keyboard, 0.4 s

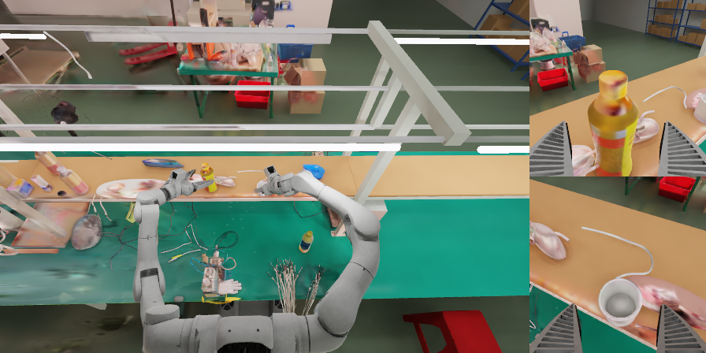R 18 1042 745, -27 81 53, 89 1 45, 100. L -300 981 765, 48 45 75, 84 0 -54, 113. Camera 1576, 1 79 62, 100 -2 0

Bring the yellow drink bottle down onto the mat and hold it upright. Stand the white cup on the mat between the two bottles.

R> a6 f17 w11 x5 L> d10 f9 w14 k3 e2 j1 x9
